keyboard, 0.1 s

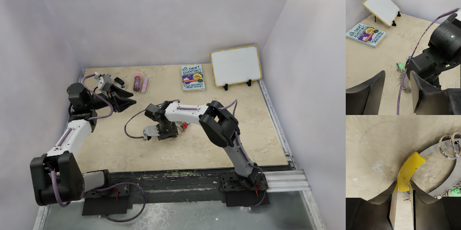R -3 866 405, 1 100 1, -29 -1 96, 19. L -177 613 457, 91 4 41, 41 -10 -90, 39. Camera 879, -1 86 52, 100 1 0

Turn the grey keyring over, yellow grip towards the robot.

R> d4 r10 s1 j3 x19
